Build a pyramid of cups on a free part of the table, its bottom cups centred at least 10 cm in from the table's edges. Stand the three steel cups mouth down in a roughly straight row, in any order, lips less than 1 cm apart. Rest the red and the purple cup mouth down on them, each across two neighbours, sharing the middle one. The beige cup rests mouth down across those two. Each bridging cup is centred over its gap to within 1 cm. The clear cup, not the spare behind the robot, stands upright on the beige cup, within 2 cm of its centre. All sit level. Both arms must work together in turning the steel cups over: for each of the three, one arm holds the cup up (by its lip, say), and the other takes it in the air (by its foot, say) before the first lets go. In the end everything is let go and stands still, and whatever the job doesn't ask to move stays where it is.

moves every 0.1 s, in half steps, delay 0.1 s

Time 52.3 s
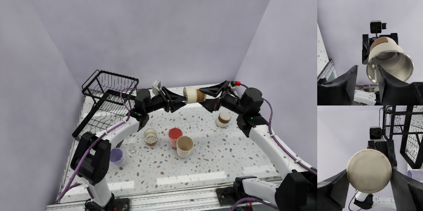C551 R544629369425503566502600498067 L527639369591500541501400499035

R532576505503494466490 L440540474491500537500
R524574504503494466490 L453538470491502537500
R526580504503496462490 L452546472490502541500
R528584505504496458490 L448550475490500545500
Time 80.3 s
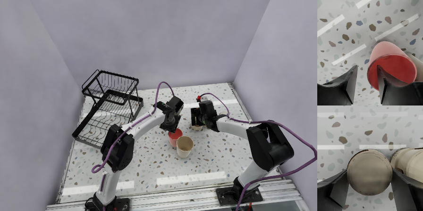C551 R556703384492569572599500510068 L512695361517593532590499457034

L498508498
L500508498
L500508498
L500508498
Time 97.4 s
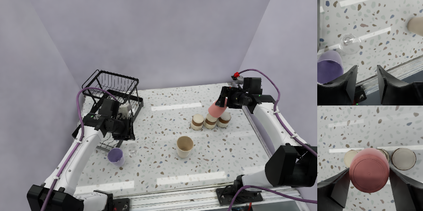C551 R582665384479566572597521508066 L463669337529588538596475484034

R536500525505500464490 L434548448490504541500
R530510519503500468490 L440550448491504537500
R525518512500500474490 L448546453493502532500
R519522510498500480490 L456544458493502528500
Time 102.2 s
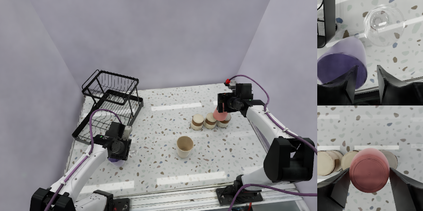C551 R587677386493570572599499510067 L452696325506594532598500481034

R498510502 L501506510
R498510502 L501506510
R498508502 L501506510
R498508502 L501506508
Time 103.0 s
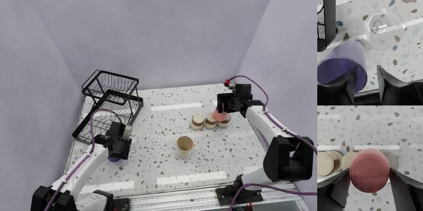C551 R587678387493569572599499510067 L452697326506594533598500482034

R498504498
R498504498
R500504498
R500504498
R500504498
R500504498
R500504498
hold
R500502498
hold
R500502498
R500502498
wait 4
R500502498498500500522 L500500500500500500466
R500502498498500500522 L500500500500500500466
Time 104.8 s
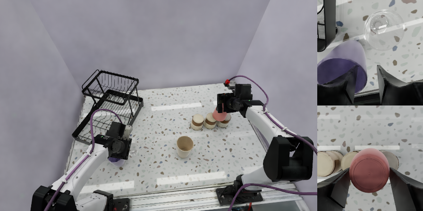C551 R587678387493570572599500510070 L452697326506594533598500482024

R500502498498500500518 L500500500500500500476
R500494500
R502490502
R502490502
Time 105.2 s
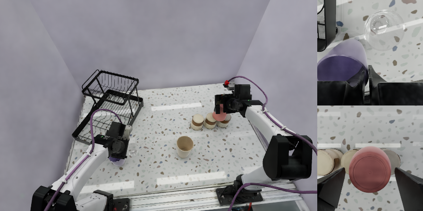C551 R587680386492571570599501511087 L452697326506594534598500482005

R502490502
R502490502
R502490502
R501494494498500500500 L499502490496502500496
R499498486494500499500 L496502482492500501496
R500484478 L496496478492500501496
R501468472496498500500 L496490474492500501496
R497436462500500504500 L505472464490502497496
R494406455503500506500 L512454457491502493496
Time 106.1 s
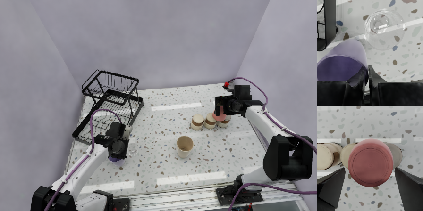C551 R587681383492575566599501511087 L452697325506594532598500482005

R473394463505498516500 L516432459495502486496
R453398470502498526500 L521410472504502478496
R424414473492494539500 L523400486511498465496
R400428471485492549500 L525402490512494453496
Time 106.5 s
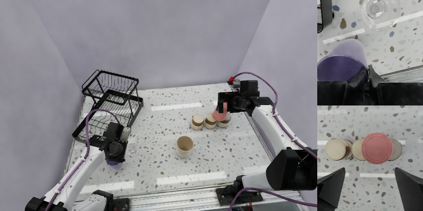C551 R584667378487573568599508510087 L452690319510595529598496481005

R392432472485490551500 L520414496511490449496
R388440474485488551500 L522424500509492449496
R405454479486490543500 L526434502510496455496
R411454488488492541500 L528434507510498455496
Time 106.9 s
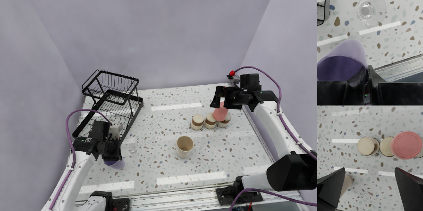C551 R570656374467570564594532513087 L453681319527590534596475491005

R410450494492492541500 L529430511512496455496
R414446500496490540500 L527428513514496457496
R408446496496490544500 L526424518516494453496
R402446493494488546500 L528420523518492451496
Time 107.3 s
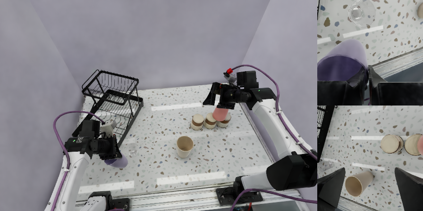C551 R560652373456566560588546514087 L453676319538585537592461496005

R412452494496490540500 L526424522518494455496
R408450494496488542500 L527418533520494456496
R406448493496490546500 L526414541524494454496
R418454497498490540500 L524418540524496458496
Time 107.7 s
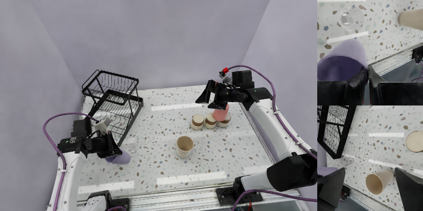C551 R547646371441559555576564514087 L455669322550575544583444501005

R410460492496490544500 L524418546522494454496
R407468487494488546500 L526416551522494452496
R419478487494490540500 L524422546520496458496
R413470484496488544500 L525414553522494456496
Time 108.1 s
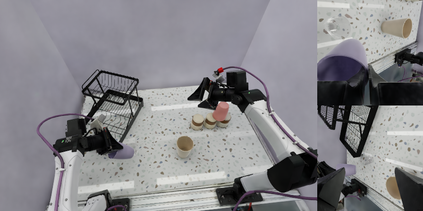C551 R535643369429549550562578513087 L456664326559564550572431504005

R409464486498490546500 L527408559522494452496
R421464487500490540500 L523414554522494458496
R415462482500490544500 L523410560524494456496
R413460482502490548500 L524408564524494452496
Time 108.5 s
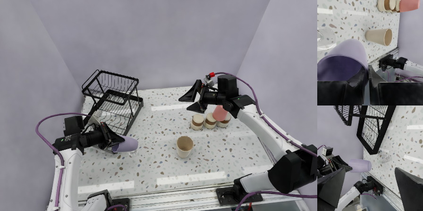C551 R526643367421539546549587510087 L458658332564554555561421505005

R427468485502492542500 L523418556522496458496
R421466485502494546500 L525418560520496456496
R416462492503496551500 L528418567520494454496
R430468496504498543500 L525426557520496460496
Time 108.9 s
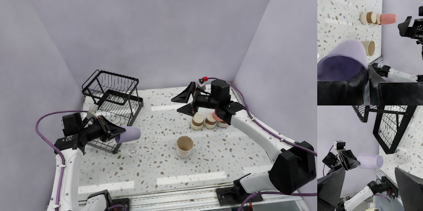C551 R515641365413525543532595508087 L459650340567539563547412505005

R426480493498496542500 L527422561520496458496
R432486496496498542500 L525418560522494460496
R432490492496498540500 L523420558522494462496
R441500491495496532500 L525428553517496463496
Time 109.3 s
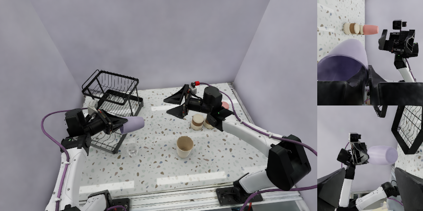C551 R503641361408509538511599504087 L463644350569522569527404504005

R456496494498498524500 L522434548517496467496
R470492497500500518500 L520440542515498471496
R476498496501500514500 L519448534514498475496
R478506496501500510500 L516452526514500479496
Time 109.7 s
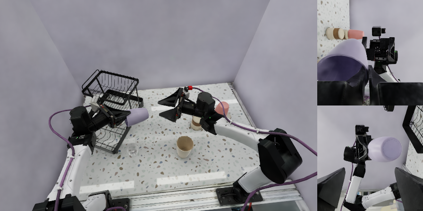C551 R498641360406501535502600501087 L465640356570512571513401504005

R484510499499500508500 L510458517513500485496
R488510501 L511462515513500487496
R492508501 L511466515511500489496
R492508499502502500500 L513470515511502489496
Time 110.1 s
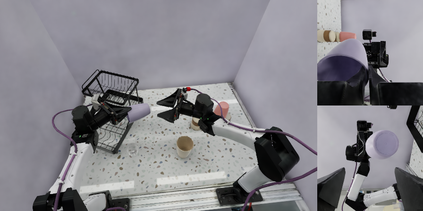C551 R496641359406499534499600500087 L466637358570506571506400503005

R492512499 L514472517509502489496
R492512499 L511474513511502491496
R492512499 L509474507511502495496
R492512499 L506474503512500497496
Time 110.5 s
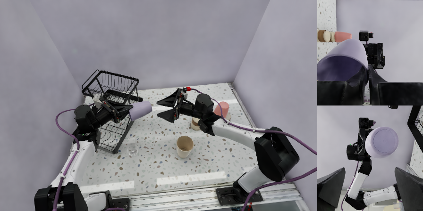C551 R496641359406499534499600500087 L468637361571503571501400504005

R492512499 L504476500512500499496
R494512499 L504476498512500499496
R496510504 L506478499512502499496
R500506504 L504480498510502501496
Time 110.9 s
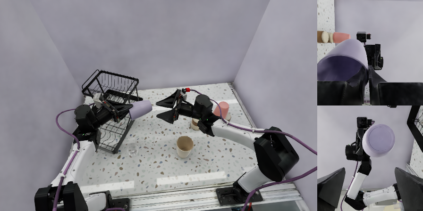C551 R496642359406500534500600500087 L468636361570502571500400503005

L504486498508502501496
L502492498
R500496500 L500494498
L500496500
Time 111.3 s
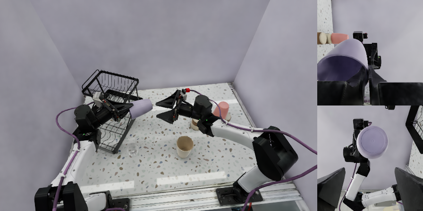C551 R495643359406500535500600501087 L468634361571500571500400499005

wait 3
R479500510
R460500520
R458498522
R456488524
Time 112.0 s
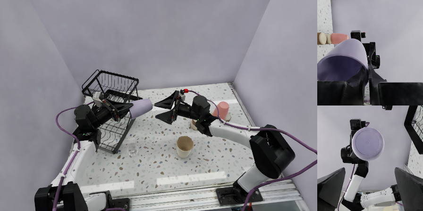C551 R491647361406502534501600499087 L468634361571499571500400499005

R464478523504502502500
R464474523
R472476518
R476480516
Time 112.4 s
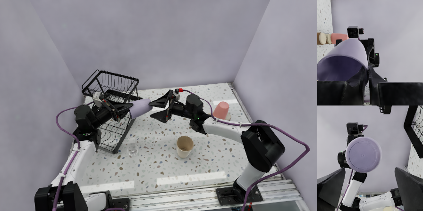C551 R487647363406501534501600499087 L468634361571499571500400499005

R481478514
R476476516504500502500
R477476514
R481480512
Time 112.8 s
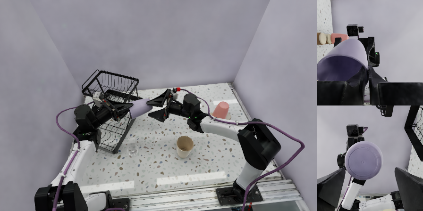C551 R485646364406501535501600500087 L468634361571499571500400499005

R481480510502500502500
R481480512
R483478510
R487478509
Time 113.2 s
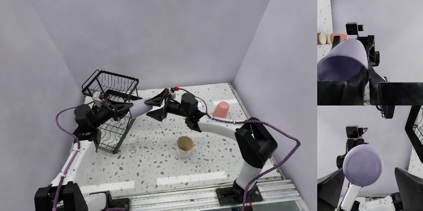C551 R482646365406501534501600500087 L468634361571500571500400499005

R491478507
R493478507
R493478507
R493482505
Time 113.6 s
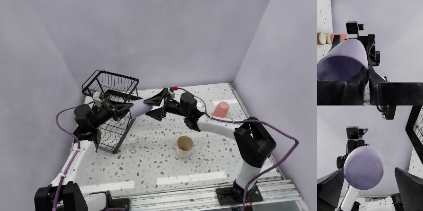C551 R482645366406500534500600501087 L468634361571500571500400499005

R496492502
hold
R500506500
hold
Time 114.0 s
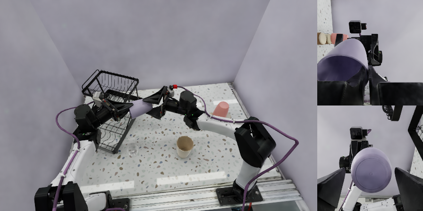C551 R481643366406499534500600501087 L468634361571500571500400499005

hold
hold
hold
R502498500500500502460
R502498500500500502460
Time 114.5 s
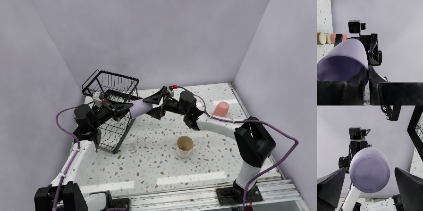C551 R481644366406500534500600501078 L468634361571500571500400499005

R502498500500500502460
R502498500500498502460
R500498500500498502460
R500500500500498502460
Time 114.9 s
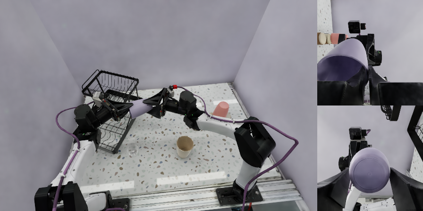C551 R481644366406500534500600501067 L468634361571500571500400499005

hold
hold
hold
hold
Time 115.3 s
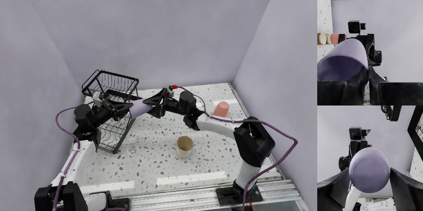C551 R481644366406499534500600501067 L468634361570500571500400499005

hold
R501498492500496500490 L503500492500504500530
R503496488502492500490 L505502486498508500530
R515502493502492498490 L494508479496508502527
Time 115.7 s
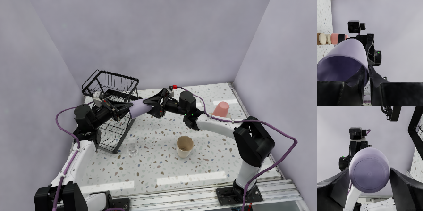C551 R481644366406499534499600501067 L468634361571500571500400499032

R528508503505494494490 L480512476496506504500
R543516510503498490490 L468518479493500505500
R556526519503502484490 L455520482493492507500
R569544516507506470490 L484530476488492519500
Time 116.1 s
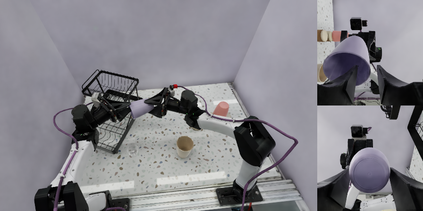C551 R484645368405500532501600501067 L464635360571502571501400502035

R578556507508506461490 L515544471483496531500
R571544496509504463490 L529544472483498531500
R577536491514504459490 L539548473483500537500
R581538491516502455490 L543558472480498542500
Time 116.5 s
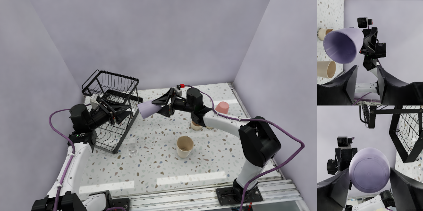C551 R492652372408513537515599501067 L466637357569512571510401507035

R571540488514502459490 L534554477482498539500
R579546491514502455490 L537554473484498543500
R585548492515504451490 L535556473484496545500
R575540491512504457490 L528548476486496539500
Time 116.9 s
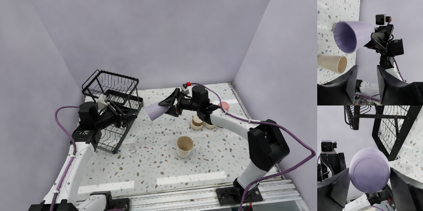C551 R502658373412527539532594506067 L473643354567529569527405514035

R585534498516506455490 L535546473486498543500
R588530500518506451490 L530548475484496545500
R574520499516504459490 L524542480486496539500
R582516501518504455490 L530548477484498541500
